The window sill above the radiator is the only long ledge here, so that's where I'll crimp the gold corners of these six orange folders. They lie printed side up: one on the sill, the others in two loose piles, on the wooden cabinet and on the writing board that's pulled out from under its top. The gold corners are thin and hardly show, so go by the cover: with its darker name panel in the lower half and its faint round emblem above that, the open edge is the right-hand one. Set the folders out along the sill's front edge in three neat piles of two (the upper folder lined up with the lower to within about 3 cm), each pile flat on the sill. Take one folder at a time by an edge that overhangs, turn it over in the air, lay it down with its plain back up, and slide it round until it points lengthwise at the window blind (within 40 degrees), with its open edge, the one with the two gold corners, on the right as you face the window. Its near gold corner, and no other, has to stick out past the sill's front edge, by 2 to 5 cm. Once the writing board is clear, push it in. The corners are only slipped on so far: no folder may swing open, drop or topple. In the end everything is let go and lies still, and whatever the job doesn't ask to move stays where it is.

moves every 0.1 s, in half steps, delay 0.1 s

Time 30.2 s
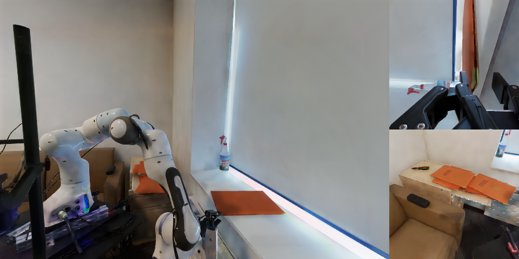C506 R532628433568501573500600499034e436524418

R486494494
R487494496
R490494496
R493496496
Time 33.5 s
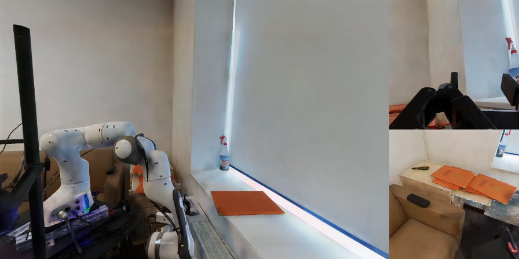C506 R480615465509449586600508494055e438543420

R459526547497490443500
R459526547497490443500
R462530544497490443500
R462532544497490443500
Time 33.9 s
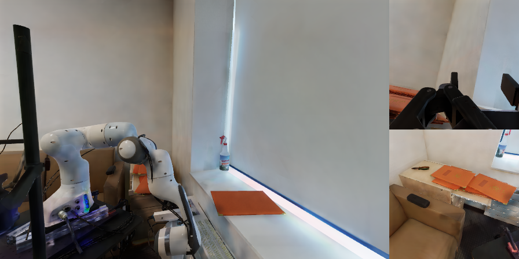C506 R473615472493450586598480496055e438544425

R463534543497490443500
R466538543497490443500e501518530
R470544544497490443500e500516528
R475546545496492442500
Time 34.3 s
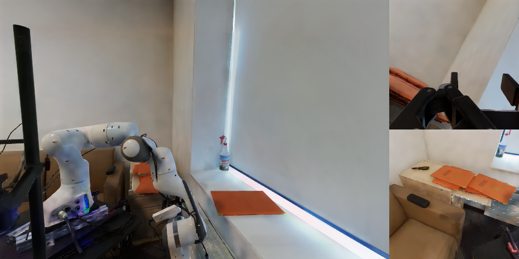C506 R468617477477454586589454499055e439544429

R480546545497492443500
R482546547497492443500
R483546548497492443500
R486546548496492442500
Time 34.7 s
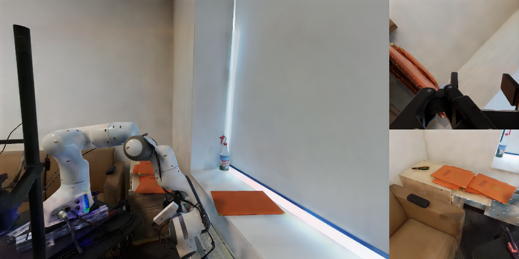C506 R463622483462463585570429500055e439544434

R489548548496492442500
R492548548496492442500
R496550547497490441500
R499552547497490441500
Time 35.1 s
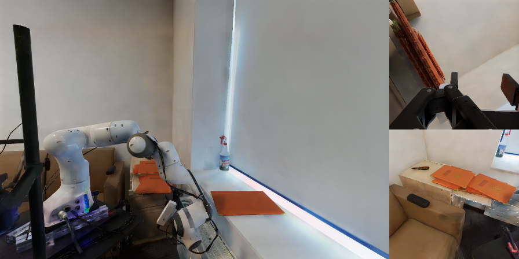C506 R461626489453473584550414501055e439542438

R502556549498490442500
R504558552498490442500
R506556551498490448500
R507554549500488452500e497502531
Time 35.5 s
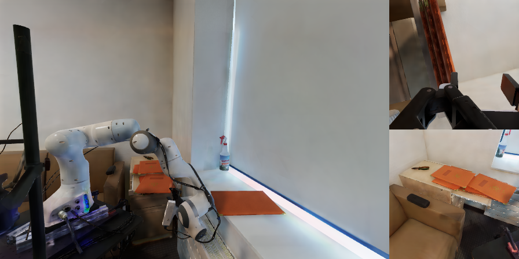C506 R460632496445487582524403501055e439540444

R510548547501490459500e497508525
R513542544501490465500
R502534547501494476500
R489528548499496484500
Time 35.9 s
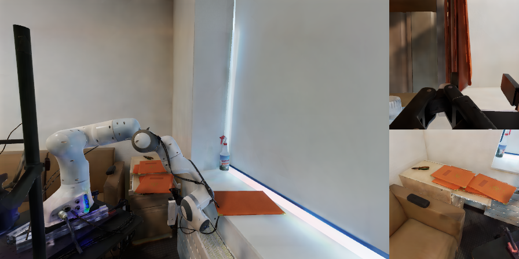C506 R461637503439497579504400499055e438540449

R482524547497498492500
R485520538497498494500
R486514534
R490512530
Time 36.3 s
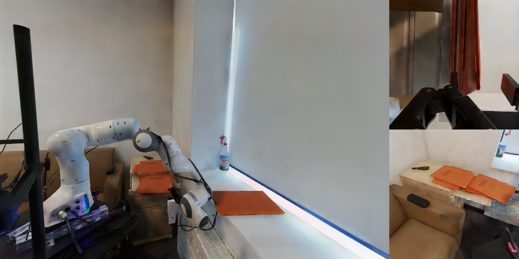C506 R458638507437498578502400499055e438539451

R492510528496504496500
R492510528496504496500
R492510531497504497500
R492510531
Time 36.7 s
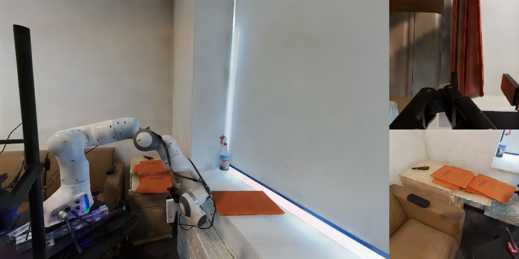C506 R456639509437498578502400499055e438539452

R493510533497504497500
R497510528496504496500
R501510524496504496500
R506510520496506496500
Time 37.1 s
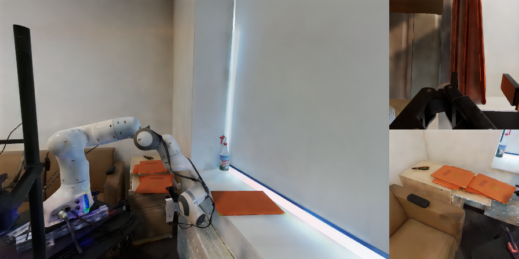C506 R453639511436498577502400498055e438538453

R509510517497506497500
R509510517497506497500
R509510517497506497500
R507508516
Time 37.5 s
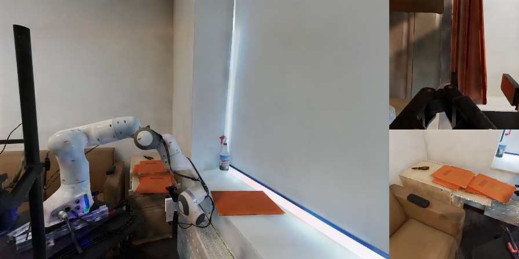C506 R454639512437499578501400499055e437537454

R504506513
R501502507
hold
hold
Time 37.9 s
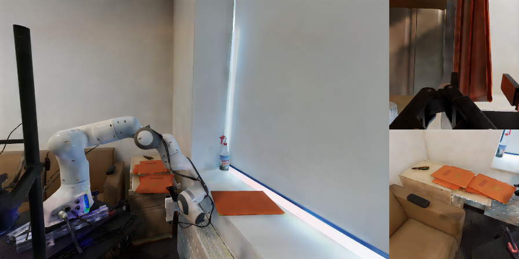C506 R454640514438500579500400500055e437537455

hold
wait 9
R501500499500500500460
R501500499500500500460
R501500499500500500460
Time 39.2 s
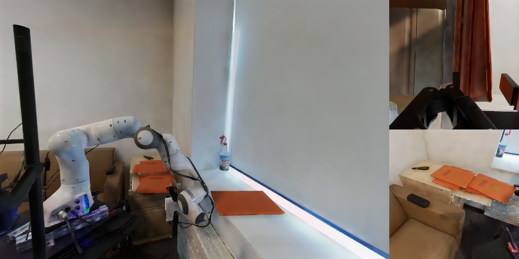C506 R454640513438500579500400500047e437537455

R501500499500500500460
R500500500500500500467
R500500500500500500476
R499502501500500500483
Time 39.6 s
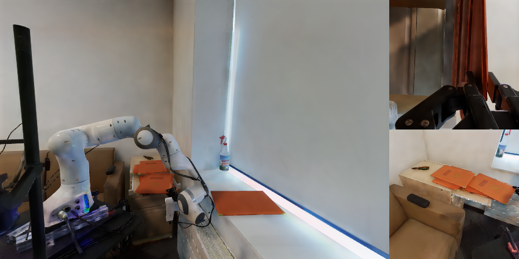C506 R455640513438500579500400500017e437537455

R499502501500500500483
R499502501500500500483
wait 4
R510500482503500503490
R520498460506500506490
R532496436506498506490
R544496416506498506490
R538460428506496506490
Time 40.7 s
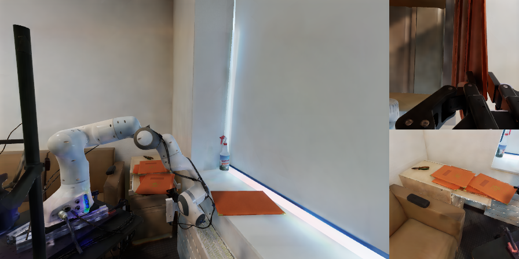C506 R456640510440499580500400499017e438537453

R524426448504496504490
R521386467493490499490
R523352480483486492490
R521324484476486487490
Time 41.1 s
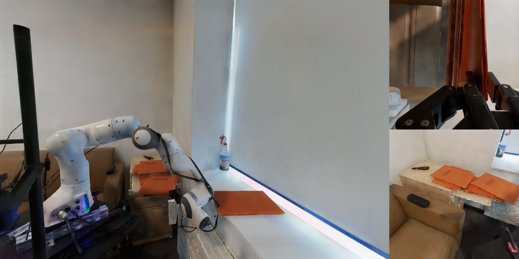C506 R462634502441501581499400500017e438534449

R508354491479488490490e468346516
R501356490476490487490e453340513
R494360486472494486490
R494352477469494483490
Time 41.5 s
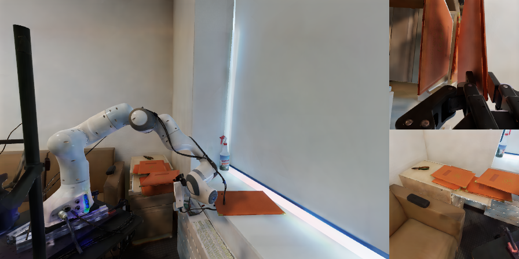C506 R468612500437517576489401512017e432510451

R494340475466496480490
R491330475465496476490
R489326475463496475490
R486328475462496473490
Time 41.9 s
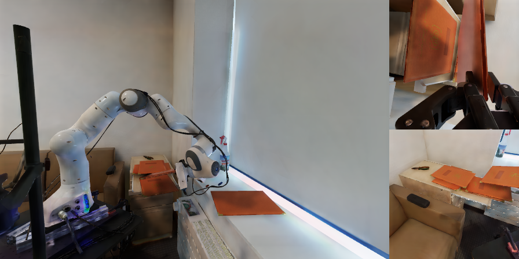C506 R471594497439535571478406526017e423492452

R484330473460496472490
R484334470462496470490
R487342465460498469490
R489348460459498468490
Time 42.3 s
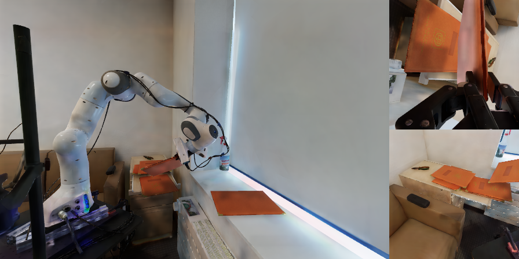C506 R472570493444557561463418543017e405474450

R491362458459500468490
R494372458457502466490
R496390459457502466490
R498404459457502466490
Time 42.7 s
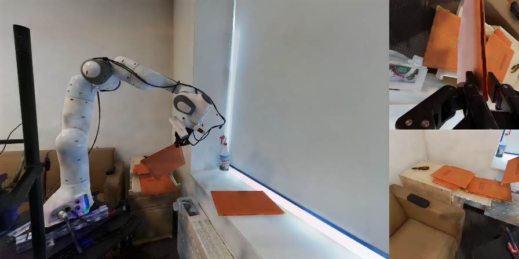C506 R472551486455577546449436558017e389463445

R500420463457502466490
R503430466459500465490
R504440470457500463490
R507444473457500463490
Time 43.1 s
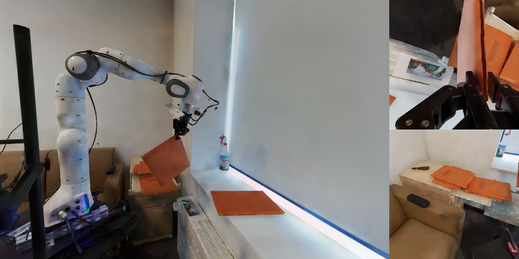C506 R472540480469591527440459568017e377459440

R510452476457502463490
R511456477459502462490
R514466477457502460490
R514472477457502460490
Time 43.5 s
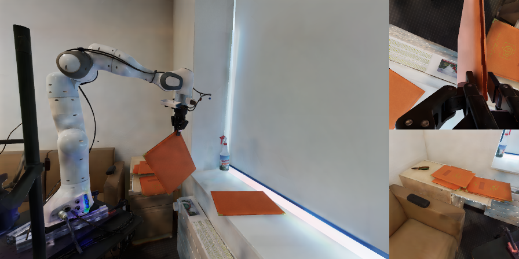C506 R474535477488599504434489574017e368457436

R516480479456502462490
R518486479456500462490
R524492482457500460490
R528496483457500460490
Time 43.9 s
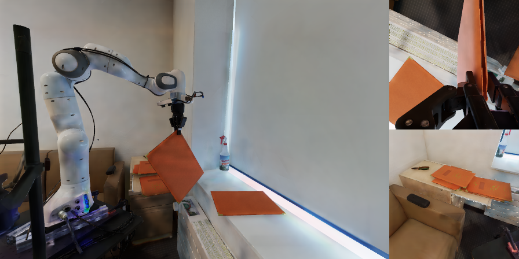C506 R475535474503599484433514573017e364457435

R535502487457500460490
R541506490459500459490
R551512497460498458490
R559520503460496458490
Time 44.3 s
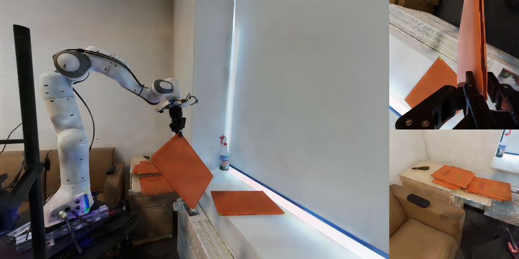C506 R478538472520591464437540567017e363457437

R571532511462494456490
R579540520462494456490
R567526518472496466490
R568530522474494469490
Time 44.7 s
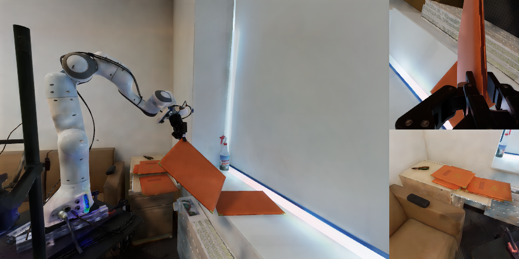C506 R486547474539576447446565554017e368457442

R572530524477492469490
R574528525479492468490
R575538527479490468490
R576544531479490468490
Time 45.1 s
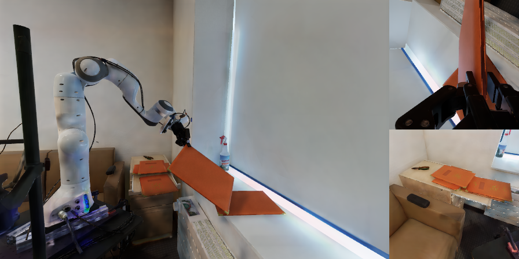C506 R492555476548566442451575545017e374459448

R579548534479488468490
R567528530483492475490
R571526531483490475490
R579526534483490472490
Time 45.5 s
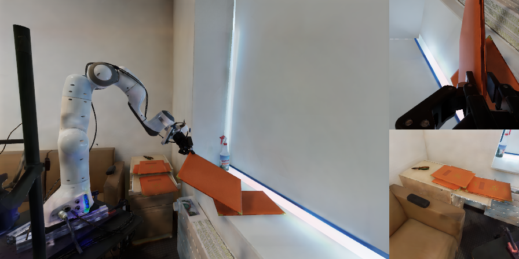C506 R498566478557555440457583536017e383463455

R586532535482488468490
R574522531486492475490
R576528528484492473490
R582528528484490470490
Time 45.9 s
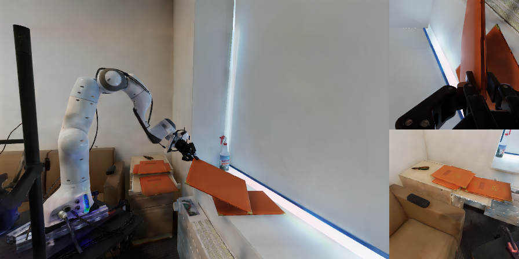C506 R504575481565547440462588528017e390468462

R591532528480488466490
R576518522484492470490
R578524524484490470490
R581526527484488468490
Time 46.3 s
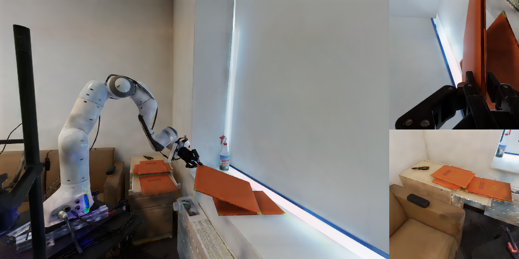C506 R511585482573537442469593520017e399476469

R586528527482486465490
R575520524483490469490
R571518525486490472490
R565510525489490472490
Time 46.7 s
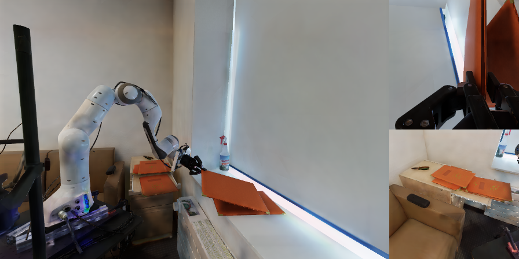C506 R517593483578528444476596514017e404483474

R564502524489490472490
R559496522490490473490
R554492523490490476490
R550486521491492477490
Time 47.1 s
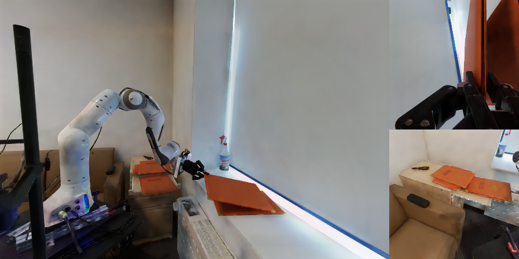C506 R522599484582521447481598509017e408490478

R545482520493494479490
R542480520493494479490
R541480521493492479490
R541482521493492479490
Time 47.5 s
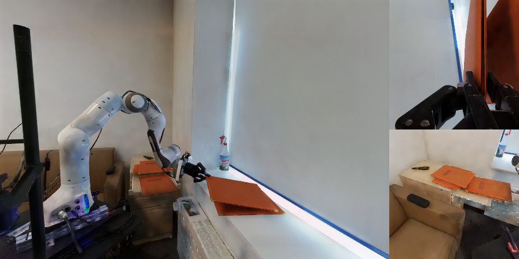C506 R524602484584518448483598507017e410493480

R538478518494494480490
R535472518496496482490
R533468518496496482490
R530464518494496483490
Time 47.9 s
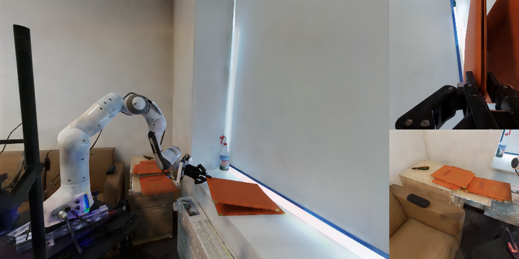C506 R525603485585516449485599507017e411496481

R530464518496496484490
R528466517496496484490
R524472516496498487490
R516484510497498492490
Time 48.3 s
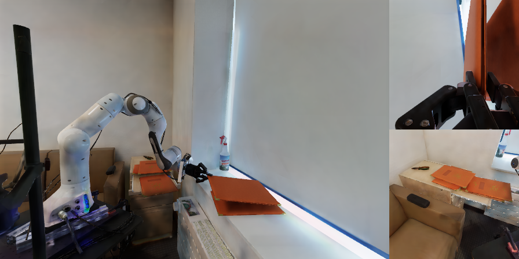C506 R528600486586512450489599505017e411496482

R507496504
hold
hold
hold
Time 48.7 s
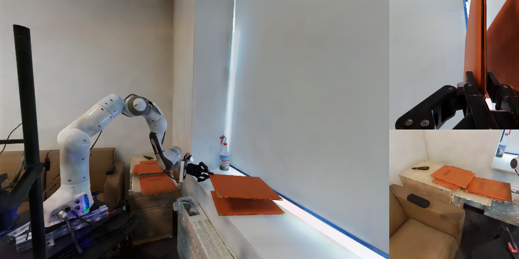C506 R529599487587509451492600504017e411498483

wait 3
R504520504
R510538510
R514548511
R516554513
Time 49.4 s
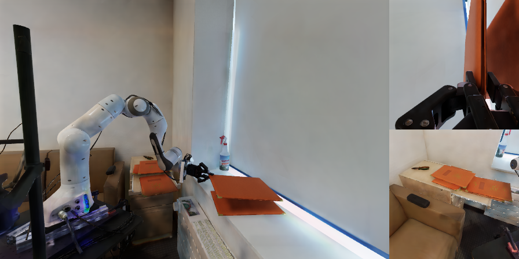C506 R530601487587509451492600504017e412499483

R514552511
R513546510
R511534508
R513526504
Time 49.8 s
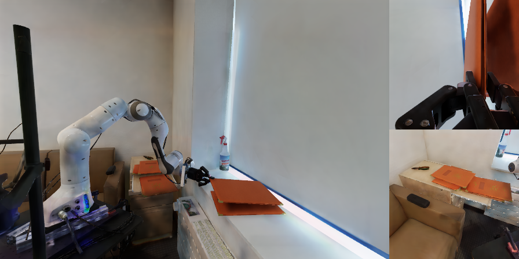C506 R531607489587508451492600503017e414505485

R513520499
R516518493
R517518489
R518520487
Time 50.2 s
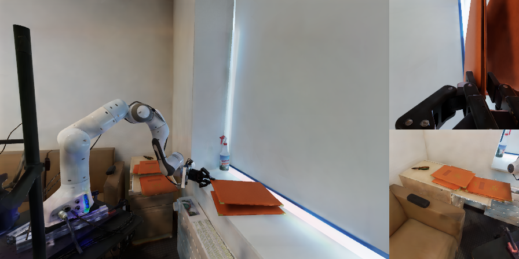C506 R532609490587508452493600503017e415507486

R514518489
R511516491
R508514494
R507512496
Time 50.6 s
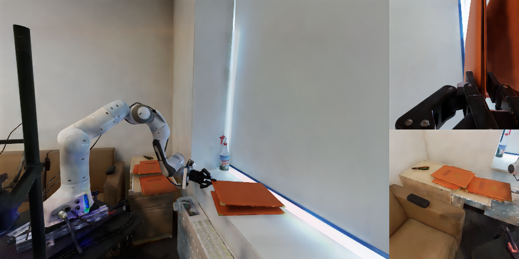C506 R534610489587507451493600503017e416509486

R506512494
R506512494
R506510494
R504510496
R504510499
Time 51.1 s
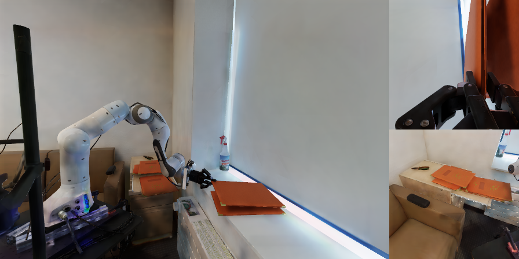C506 R534610488587507451494600503017e416509486

R504508499
R504508499
R504508499501502504529
R506508500501502504529
R504508501501502504528
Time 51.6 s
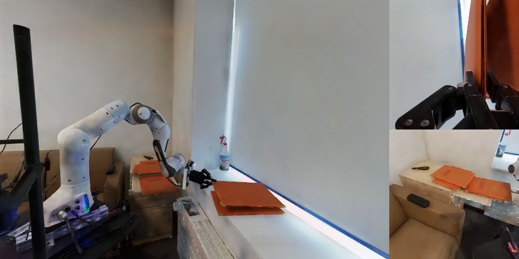C506 R534610488587507451494600504026e416509486

R501510501501500504520
R496510501500500506511
R494508503
R494504503
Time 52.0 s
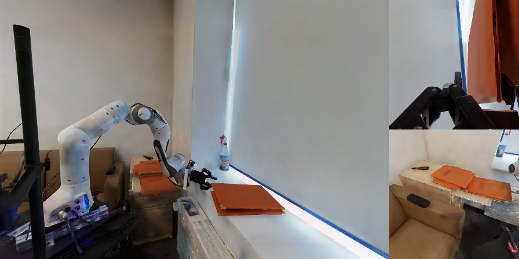C506 R535611488586508450493600504046e417510485

R494502503
R496502501
R496500501
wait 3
R499506499509502511500
R500514497517502523500
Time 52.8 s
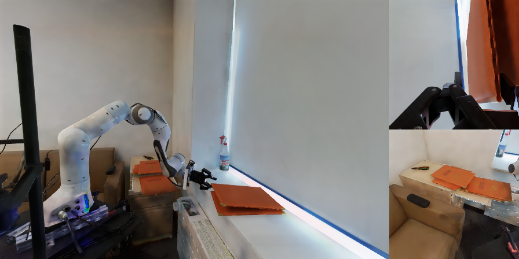C506 R535612488587510451491600504046e417509485

R501514493524502532500
R504508490527502538500
R501504487528502540500
R499506484528502540500
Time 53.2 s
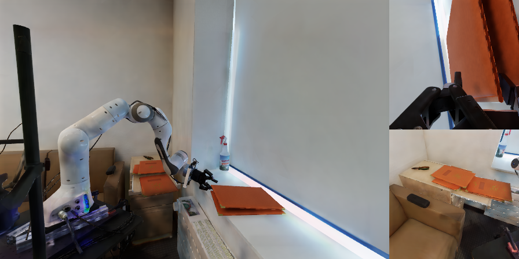C506 R536617489583532454473595517046e419505479

R494508483528502540500
R490514484527502541500
R473508496517504528500
R459502507510502516500
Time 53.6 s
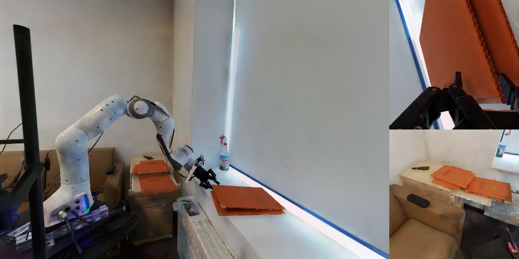C506 R537618489575552459457586529046e420500472

R451500516504502507500
R452502514
R455500509
R460494503
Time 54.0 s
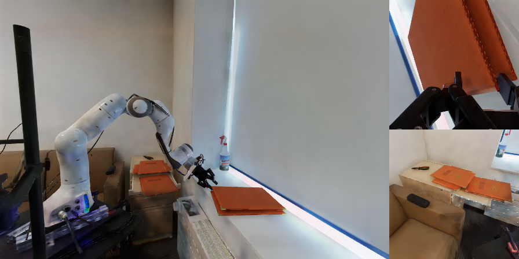C506 R533619492573557462452582531046e420498470

R463492500
R465490499499506499500
R466490497497506497500
R466488497497506497500
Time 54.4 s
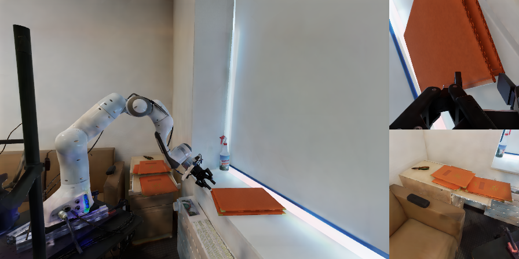C506 R530620494573558463451581531046e419497471

R465492496497506497500
R469492492497508497500
R473494487497508497500
R479494484497508497500
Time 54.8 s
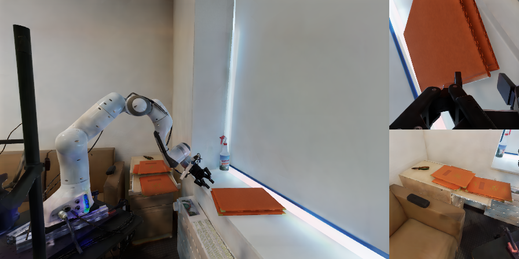C506 R529619496573558463451581531046e418496471

R480494483497506497500
R480494483499506496500
R480494483499506496500
R484494487499506496500
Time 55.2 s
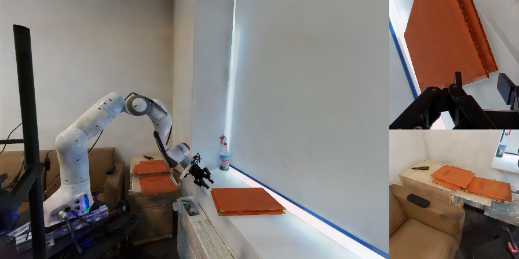C506 R527619495572557461452582531046e418496472

R489494492
R496496496
hold
hold
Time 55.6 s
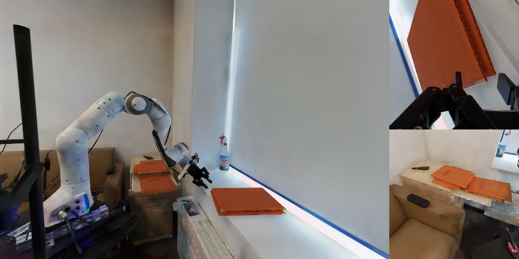C506 R526618494572556460453583532046e417495472

R504502499
hold
hold
R501504504
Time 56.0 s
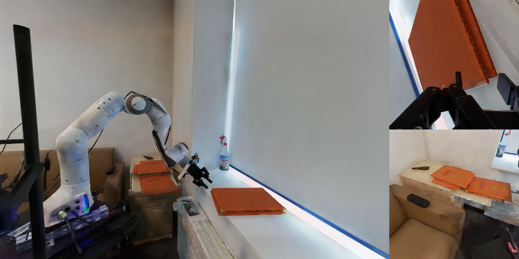C506 R526618494572556460454583532046e416494472

R501504504
R500502503
R501502501
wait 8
R482498507506502517509
R460494514507502533509
R445490519511502545506
R438484520513500549500
R432488514516498552500
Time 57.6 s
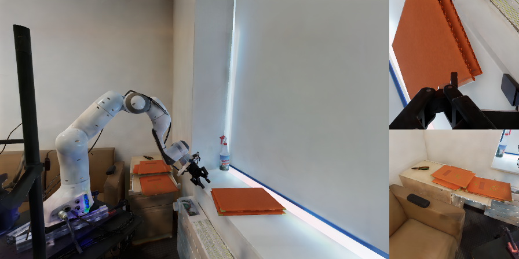C506 R521620496562568460443574537055e416492470

R426496509516498552500
R424506506517498554500
R424510506518496552500
R424514506518496552500
